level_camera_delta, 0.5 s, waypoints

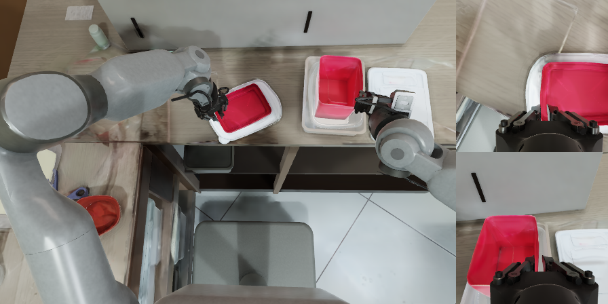R 309 789 409, 6 69 72, 99 4 -11, 15. L -88 866 379, 11 99 6, 88 -12 46, 13. Camera 918, -7 95 30, 100 7 0

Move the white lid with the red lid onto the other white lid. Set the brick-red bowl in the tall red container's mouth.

R501476496501500500501 L500500500500500500501
